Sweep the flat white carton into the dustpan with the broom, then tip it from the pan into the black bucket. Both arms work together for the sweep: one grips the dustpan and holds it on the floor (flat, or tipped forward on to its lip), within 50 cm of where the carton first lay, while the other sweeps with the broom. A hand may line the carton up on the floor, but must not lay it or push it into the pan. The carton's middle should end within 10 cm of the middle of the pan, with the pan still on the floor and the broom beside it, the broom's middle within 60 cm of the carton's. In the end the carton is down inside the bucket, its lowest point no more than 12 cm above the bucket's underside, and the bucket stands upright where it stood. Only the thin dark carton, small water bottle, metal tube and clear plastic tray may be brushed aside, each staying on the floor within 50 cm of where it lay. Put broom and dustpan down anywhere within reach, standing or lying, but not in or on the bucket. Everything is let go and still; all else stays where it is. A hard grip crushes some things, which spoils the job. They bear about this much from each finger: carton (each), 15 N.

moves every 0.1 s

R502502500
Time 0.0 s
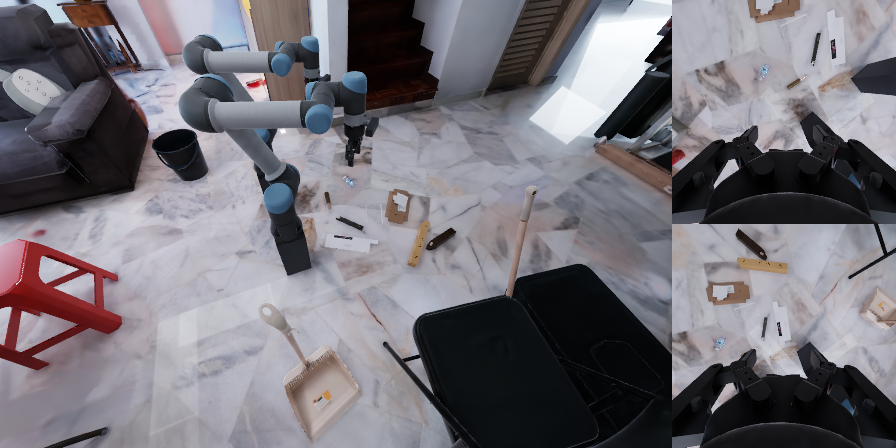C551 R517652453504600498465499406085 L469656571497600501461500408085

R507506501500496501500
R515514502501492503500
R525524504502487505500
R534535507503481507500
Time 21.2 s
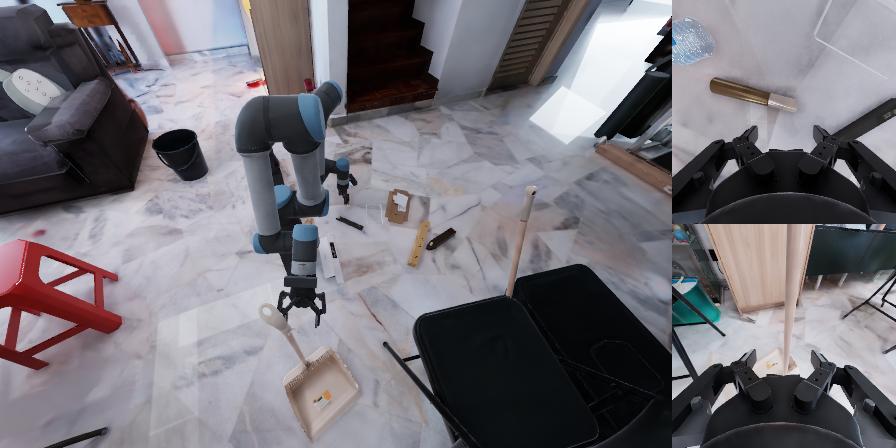C551 R471691302494560420400494503085 L507790533500600501539501408085

R497498500
R498499500
hold
hold
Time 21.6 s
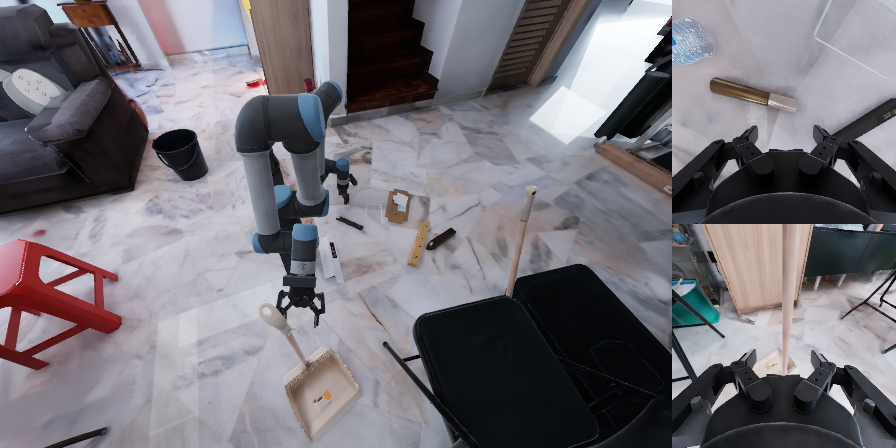C551 R470691302494560420400494503085 L507790533500600501539501408085

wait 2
L501500497500499500500
L502500491500496500500
L504500481500492500500
L507500470500488500500
L509499457499483500500
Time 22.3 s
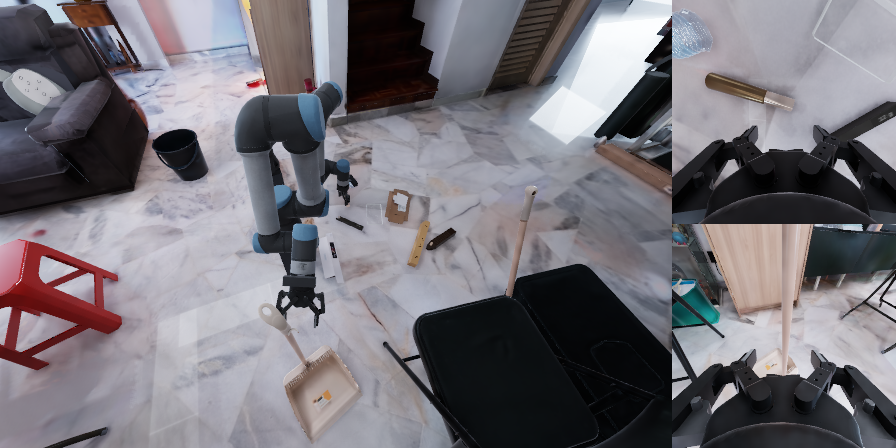C551 R470691302494560420400494504085 L508790530500600501543501410085

L510499446499479500500
L510499437499476500500
L509498430500474500500
L507497425500472500500
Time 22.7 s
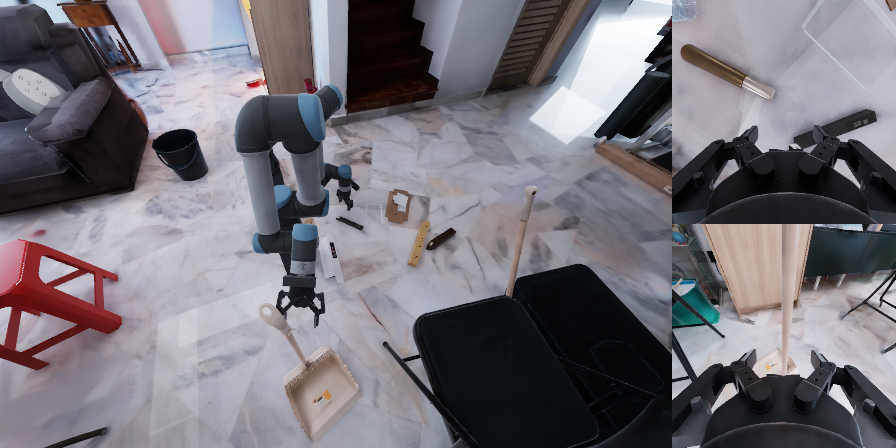C551 R470691302494560420400494504085 L510791516500600500561501420085

L505497424500472500500
L503496425500473499500
L501496429500474499500
L499495436500477499500
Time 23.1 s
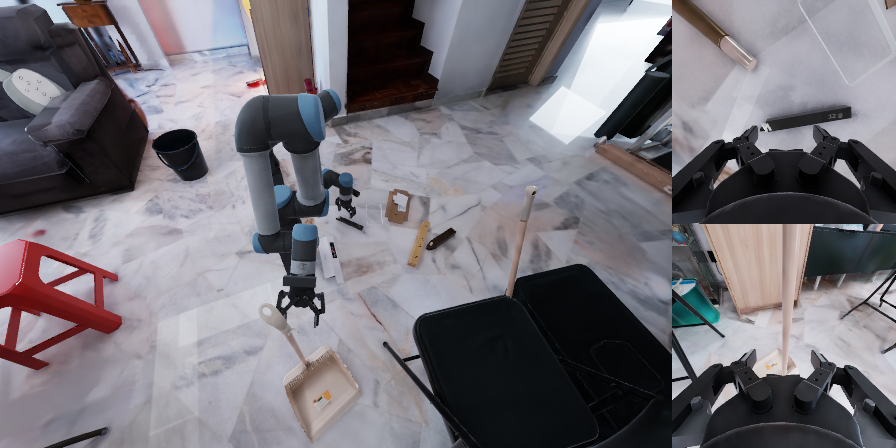C551 R470691302494560420400494503085 L510790498499600501577501436085

L498495445500481499500
L499495459500486499500
L500496472500491499500
L501497483499495500500
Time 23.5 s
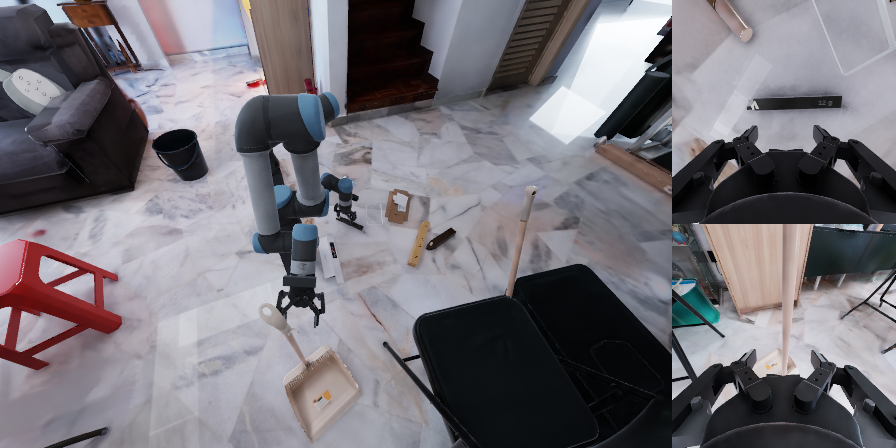C551 R470691302494560420400494503085 L510790488499600501585501447085

L502497490
L502497493
L502497495
L502497496
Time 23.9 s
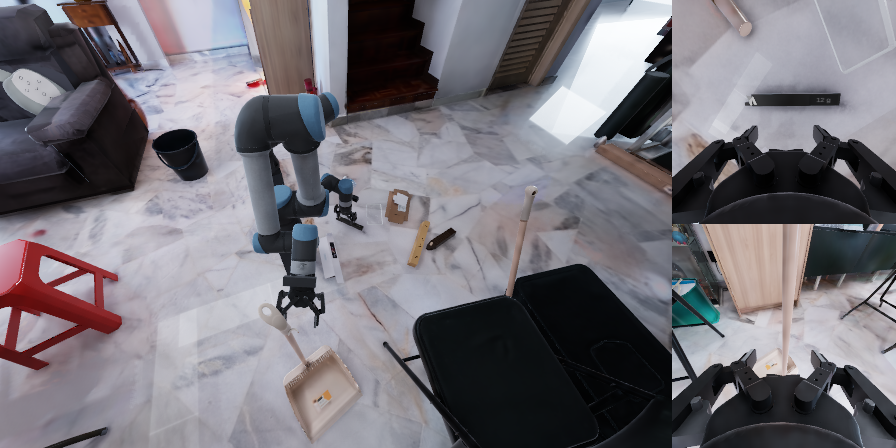C551 R470691302494560420400494503085 L510790487499600500586501448085

L502498498
L501499499
hold
hold
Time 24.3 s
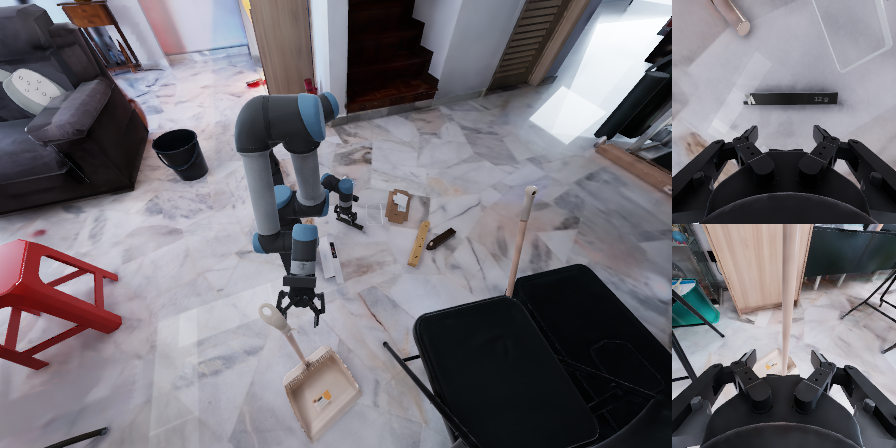C551 R470691302494560420400494503085 L510789486499600500586500448085

hold
R501502497500505501500 L500503501501500500481
R503504494500511501500 L500506501501500500481
R503507490499516501500 L500512501500500500481
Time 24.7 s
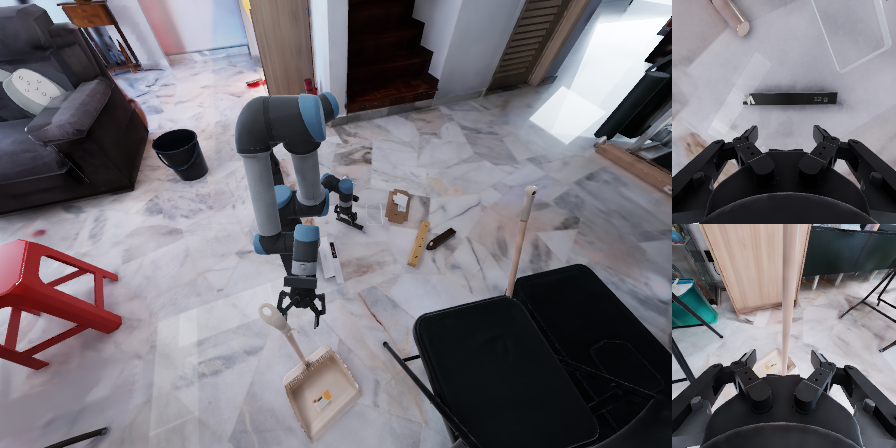C551 R470691301491560421400493507085 L510789486500600500586500448081

R503510487499520501500 L499517501
R502511486498522501500 L498521501500500500490
R501512485498523501500 L498523502
R499512484498524501490 L498524502
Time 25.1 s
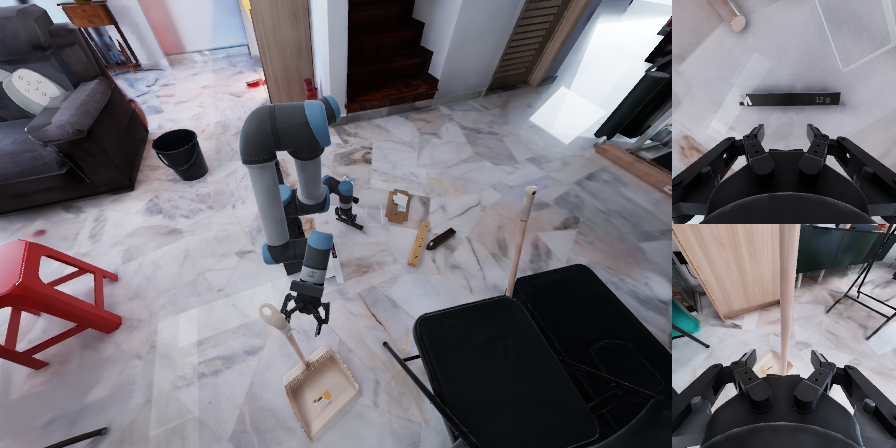C551 R471694298477559423403493524085 L510793486500600500586500448066

R498512484498524501490 L498525502
R496512484498524501480 L498525502
R495512484498523501480 L498525502
R493512485498523501475 L498523502
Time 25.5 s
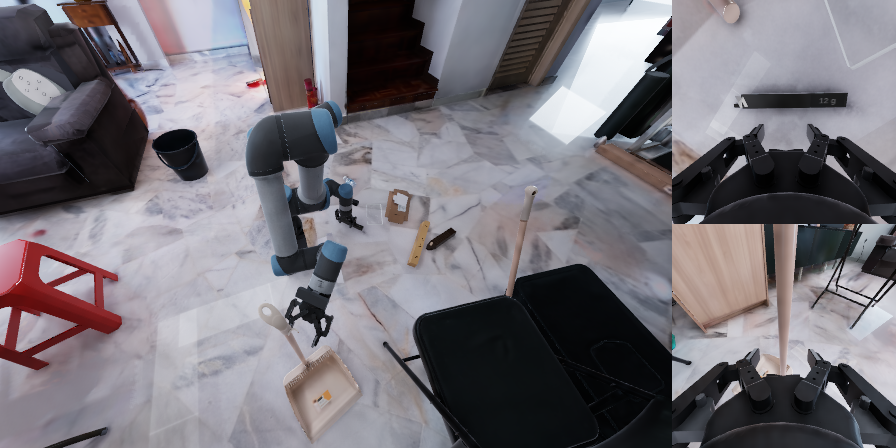C551 R470697294462558428410493542072 L511798486500600499586500448066

R492512486498523501479 L498521502
R491511488498524501475 L498518502
R492509491498524501479 L498516502
R493506493499518501474 L500512505
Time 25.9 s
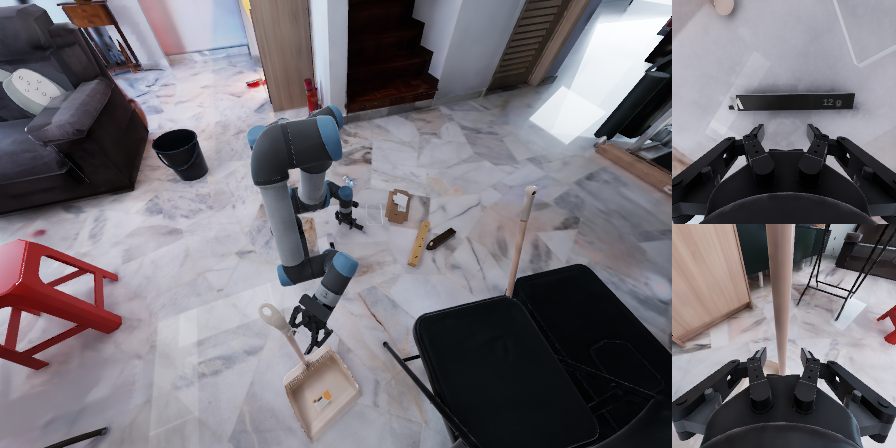C551 R468700291448557436420493559051 L511802486500600499586500448066

R495504495499512501479 L501509508
R496503497500507501474 L504506512
R497502498500503501478 L506505516
R498501499500502500463 L508504519501503500500
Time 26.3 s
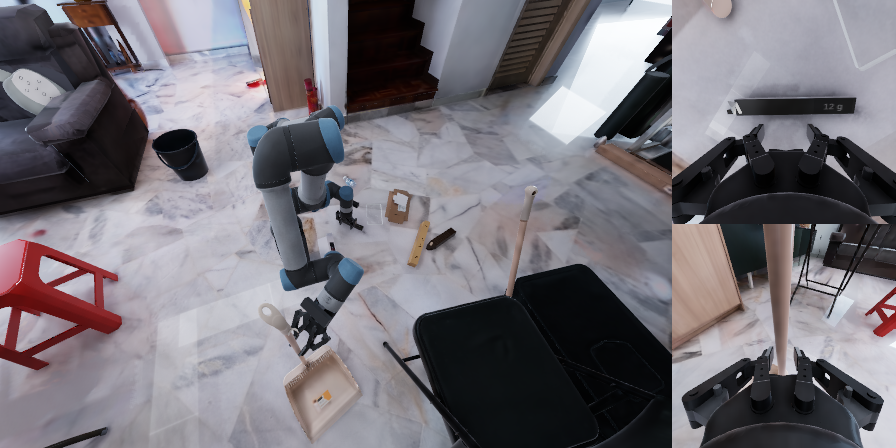C551 R467701290443556440424493565030 L512803487500600499585500448066

R499499499500501500467 L509504521501507500500
R499498499500501500473 L510504522501512500500
R499497500500501500478 L511504522501515501500
R499494500500500500484 L512504522501517501500
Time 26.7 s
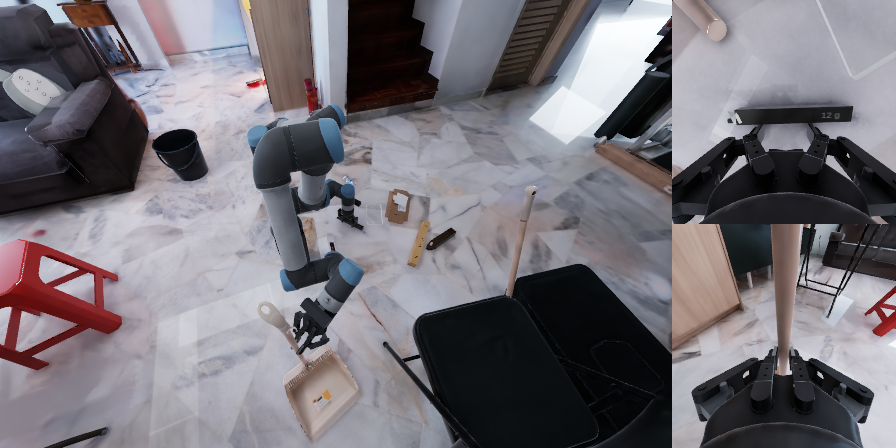C551 R467701290443556441425492565017 L514803491501600500581499441066

R499491500499500500484 L512504521501519501500
R499485500499500500484 L513504520501519501500
R500481500 L513504520501520501500
R501479503499495500490 L514504519501520500500
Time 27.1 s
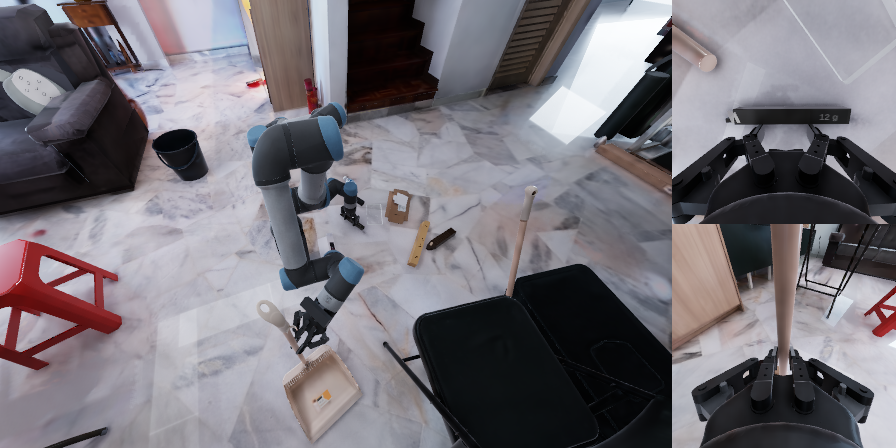C551 R467699290443556441425492565017 L518803495500600500572500430066

R503479506499489500490 L514504519501520500500
R506481511500481500490 L515504518500520500500
R507484514500475500490 L516504517500520501500
R509486517499471500490 L516504516500520501500
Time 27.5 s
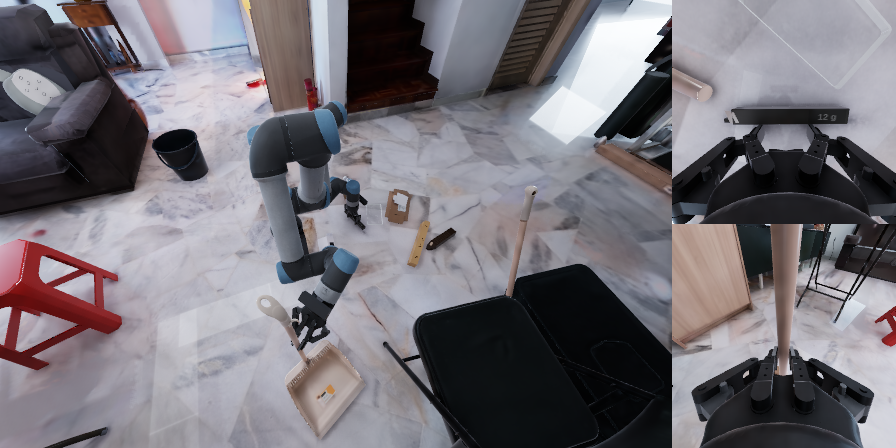C551 R468695291449557435418492557017 L522803499501600500559499419066

R509487519499468500490 L517504515501520501500
R510488520499467500490 L517504515501520501500
R510488520499466500490 L517504514501520501500
R511488521499466500490 L515504512501518501500
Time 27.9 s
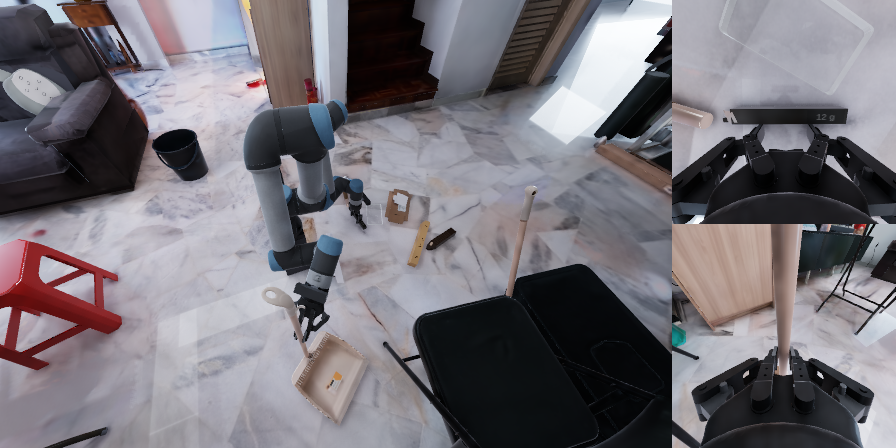C551 R471693296471557423405493530017 L527803502501600500542500409066

R511488521498465500490 L513504511501515501500
R511488522498465500490 L507502508501509501500
R511488522498465500490 L501499505500503501500
R511488522498466500490 L496494503500498501500
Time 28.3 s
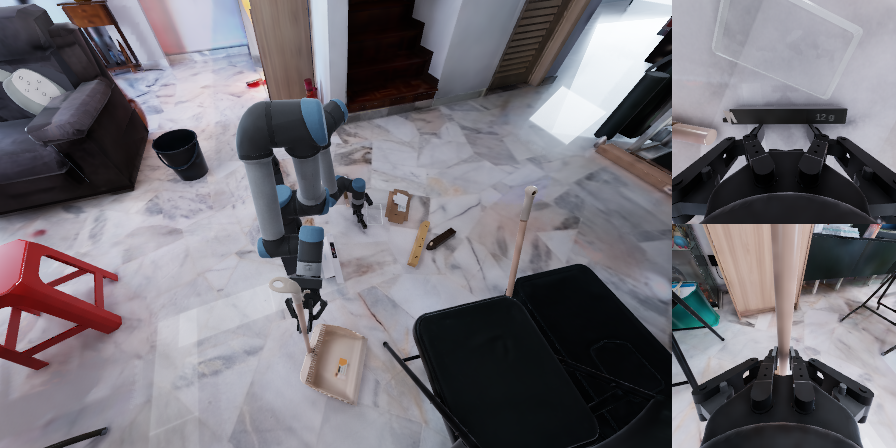C551 R474691301495557418400493501017 L529803503500600500534500406066

R512488522498466500490 L493490502500495500500
R512488522498466500490 L494485501500495500500
R512489522499466500490 L495482501500496500500
R511489523499466500490 L496480501501497500519
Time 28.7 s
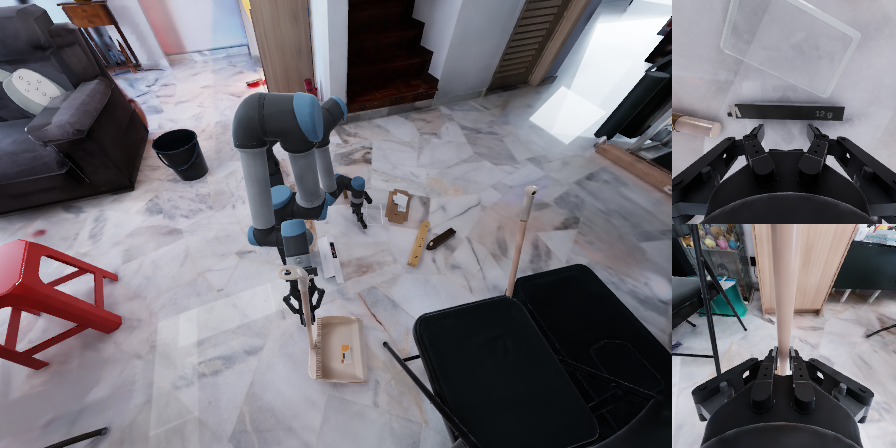C551 R477689306518557420404493473017 L528799503500600500537500407066

R511490522499467500490 L497479501501498500519
R508491518499474500490 L498484501501499500519
R508492517499476499490 L498485501500500500519
R507492516499477499490 L498486502500500501510
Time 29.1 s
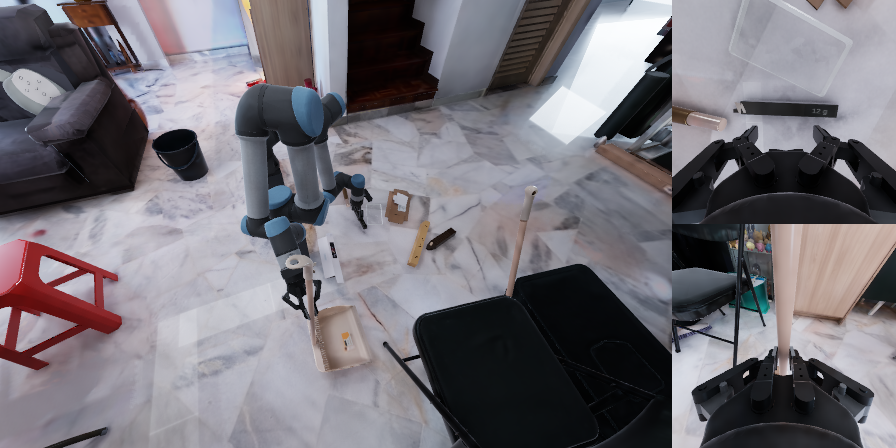C551 R479687311537557427413493450017 L528795503501600500538500407085

R507493515499479499490 L498487502
R506493514499479500490 L498487502
R506494514499480500490 L498487502
R506494513499481500490 L498488502
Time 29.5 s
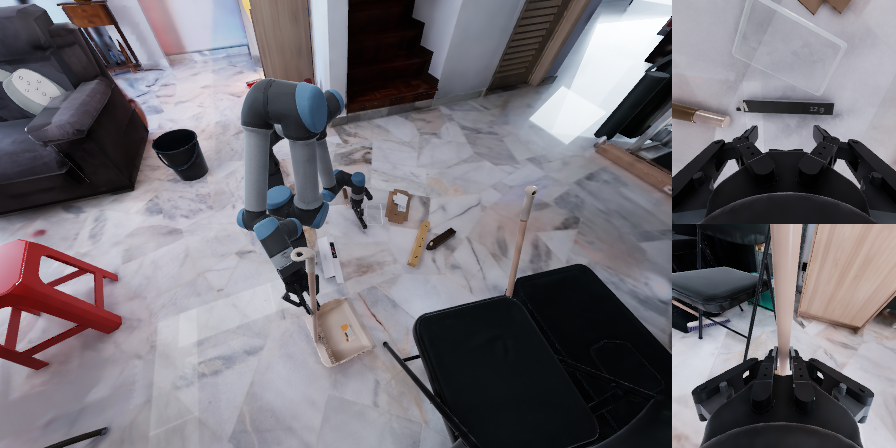C551 R481686314550557434424493436017 L528792503500600500537500407085

R505494512499483500490 L498489502
R505494510499485500490 L498492502
R504494509499486500490 L499495502
R504495508499487500490 L499498502
